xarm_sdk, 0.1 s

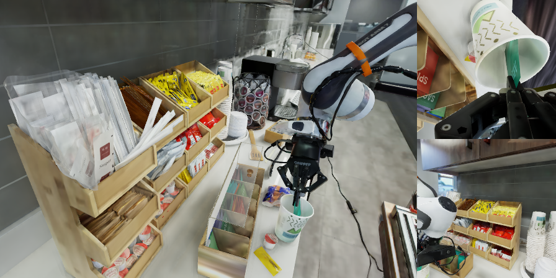R 388 103 132, -10 59 -80, -98 8 18, 1. Camera 376 625 559, 42 -77 -48, -87 -50 5
arm.set_servo_cartesian([388.5, 102.8, 131.8, 167.6, 35.1, -101.6])
arm.set_gripper_position(11)

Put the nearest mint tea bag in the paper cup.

arm.set_servo_cartesian([402.2, 106.4, 117.5, 169.5, 35.8, -100.5])
arm.set_gripper_position(0)
